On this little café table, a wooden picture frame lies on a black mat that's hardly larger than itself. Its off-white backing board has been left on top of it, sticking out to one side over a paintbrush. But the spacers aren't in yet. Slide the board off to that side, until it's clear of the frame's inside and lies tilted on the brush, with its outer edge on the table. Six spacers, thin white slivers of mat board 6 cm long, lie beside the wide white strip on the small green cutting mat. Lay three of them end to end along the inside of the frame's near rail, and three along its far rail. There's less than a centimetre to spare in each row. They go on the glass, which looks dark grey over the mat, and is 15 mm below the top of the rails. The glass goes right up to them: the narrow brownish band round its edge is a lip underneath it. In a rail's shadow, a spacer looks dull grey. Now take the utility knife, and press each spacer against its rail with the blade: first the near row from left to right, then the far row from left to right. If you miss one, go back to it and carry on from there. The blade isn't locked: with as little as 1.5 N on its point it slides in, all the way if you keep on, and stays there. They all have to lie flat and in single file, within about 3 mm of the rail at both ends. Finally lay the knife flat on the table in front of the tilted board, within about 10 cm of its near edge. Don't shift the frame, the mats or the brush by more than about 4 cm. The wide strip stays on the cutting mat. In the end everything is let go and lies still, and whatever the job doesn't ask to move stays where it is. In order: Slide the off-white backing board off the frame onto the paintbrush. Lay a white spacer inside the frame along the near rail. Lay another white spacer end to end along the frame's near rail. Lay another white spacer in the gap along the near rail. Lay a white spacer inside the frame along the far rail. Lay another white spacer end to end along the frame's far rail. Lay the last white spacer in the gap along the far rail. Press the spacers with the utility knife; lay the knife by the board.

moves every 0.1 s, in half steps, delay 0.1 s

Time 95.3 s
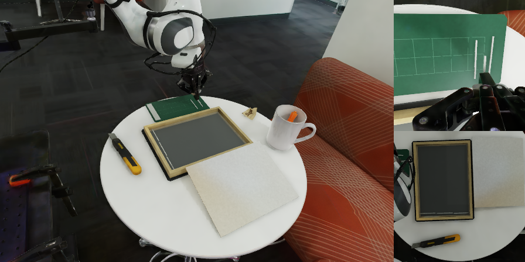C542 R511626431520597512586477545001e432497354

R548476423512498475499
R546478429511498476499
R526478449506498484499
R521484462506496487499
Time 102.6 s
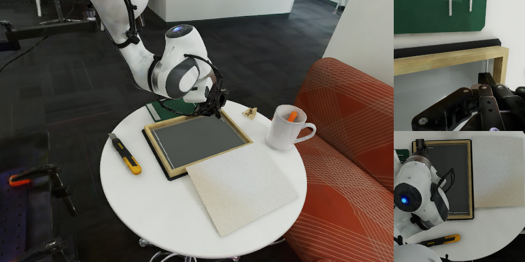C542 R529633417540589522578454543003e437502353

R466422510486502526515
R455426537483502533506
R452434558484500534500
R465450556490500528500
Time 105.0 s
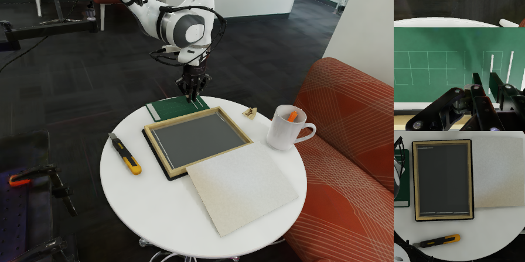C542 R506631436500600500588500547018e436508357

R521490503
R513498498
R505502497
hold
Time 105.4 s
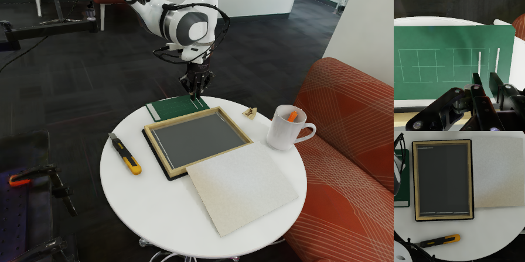C542 R509629436501600501589498546018e437509357

R496500501
R496498501
R497496499
R499498498
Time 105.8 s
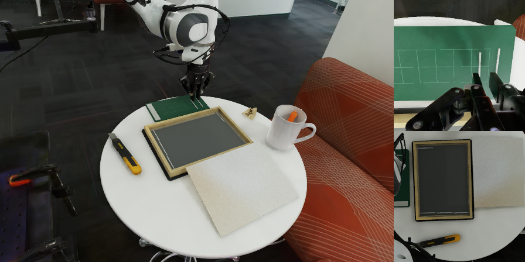C542 R508630436501600501589499546018e437509357

R499498496
R499498496
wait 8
R498506497
R498512497
R498518497498500501500
R498524497
R500522500
R501522502
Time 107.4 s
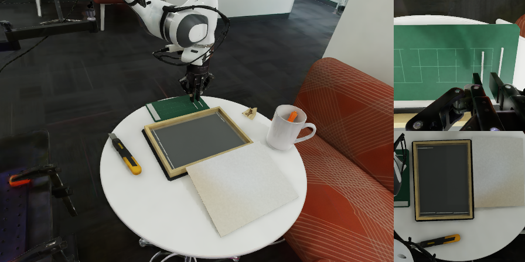C542 R508631435500600500589500546018e437509357

R502522503
R502522503
R505522504
R506520506
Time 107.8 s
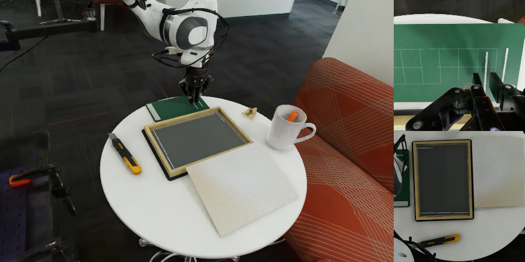C542 R507633435500600499589501546018e437510357

R507518507
R508516509
R508516509
R508516509
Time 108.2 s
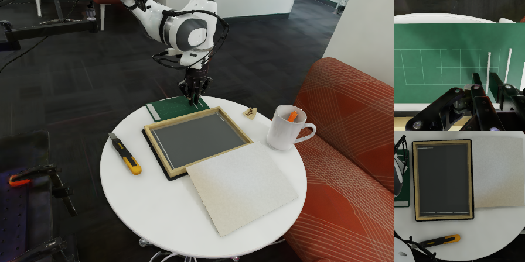C542 R507634434499600499589501546018e437511357

R509518511
R509516511
R509514511
R510512512
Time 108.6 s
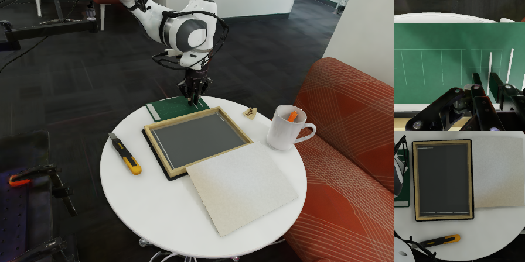C542 R507634434499600499589501546018e437511358

R510512512
R510512512
R509510511
R507506507
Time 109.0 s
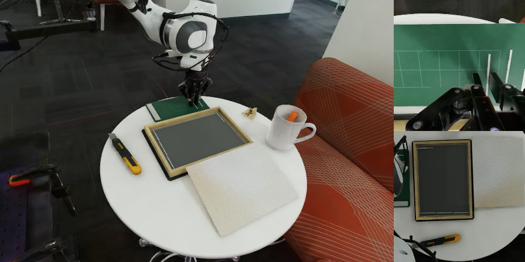C542 R507635435500600500589500546018e438512358

R505504504
hold
hold
hold
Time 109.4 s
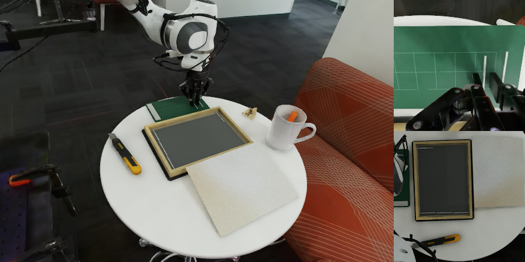C542 R508635436500600500589499546018e438513358

hold
R499502498500500500482
R499502498500500500482
R499504498500500500485
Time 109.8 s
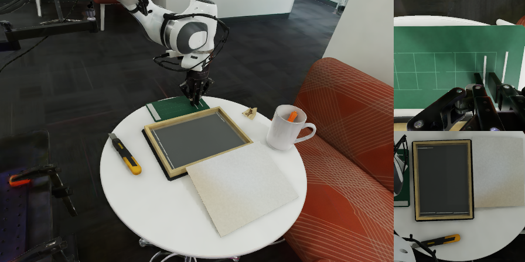C542 R508635436501600500589499546010e438513358

R498502497500500500495
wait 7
R498490497
R498478497
R498460497501500497499
R498440497503500493499
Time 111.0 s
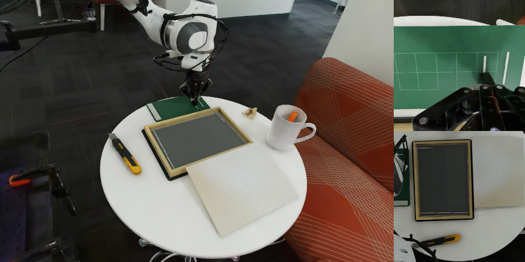C542 R509635436501600501589499546001e438512358

R511420473506500487499
R521406448508500480499
R529420416507500478499
R528440398507500481499
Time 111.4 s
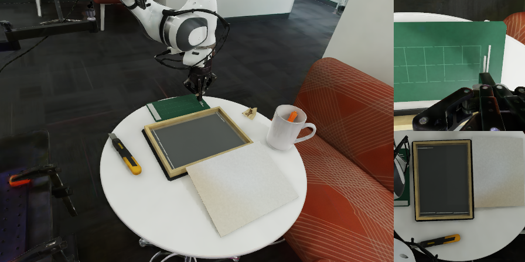C542 R514629436509599506588490546001e437508356

R526458390506500484499
R526470390507498486499
R527472391507498486499
R526472397507496486499
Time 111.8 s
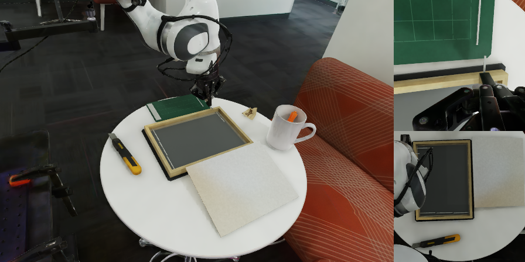C542 R522627423519598510587478545001e437499351

R527470399506496484499
R526468401506496484499
R527468406506498484499
R528468405509498485499
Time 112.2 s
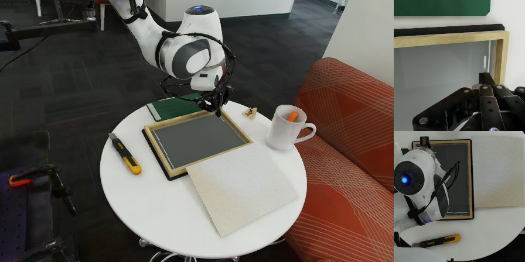C542 R530627409529594515584467544001e439496346

R531468405509498485499
R529470406507498486499
R514470431503498491499
R513476446504496492499
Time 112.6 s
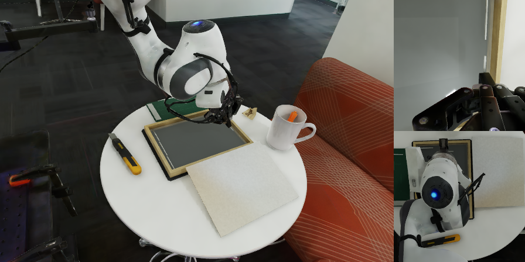C542 R537627396537591519580458542001e442495341

R510480460503496493499
R510486465504496495499
R511490466504498495499
R510492472504498495499
